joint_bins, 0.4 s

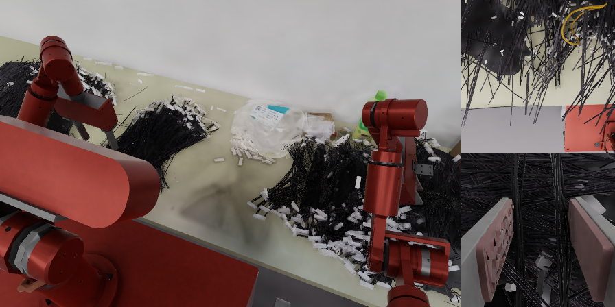R joints 159 -91 -101 -64 -33 123 73, 513 -440 165, 12 -60 -79, -99 -5 -11, 30. L joints -130 -77 112 -113 -40 141 -41, 396 405 142, 0 -1 -100, -3 -100 1, 94. Camera -36 -164 832, 59 23 -78, 36 -93 0

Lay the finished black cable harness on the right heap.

124 124 141 142 117 116 125 0 128 128 128 128 128 128 128 255
